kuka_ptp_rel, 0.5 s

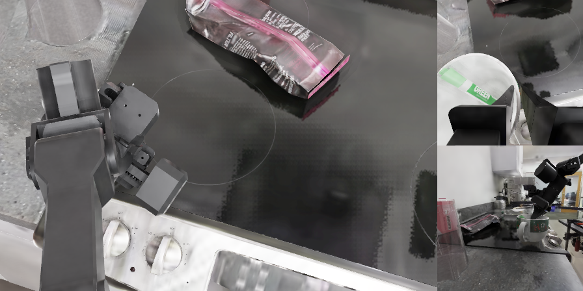R joints 31 121 91 -31 14 45, 462 226 91, 53 4 -85, -26 -94 -20, 7. Camera 153 6 790, 45 14 -88, 30 -95 1

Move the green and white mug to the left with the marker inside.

PTP_REL {A1 0.04, A2 1.24, A3 -2.58, A4 3.88, A5 0.03, A6 0.04}
GRIP(0.0)
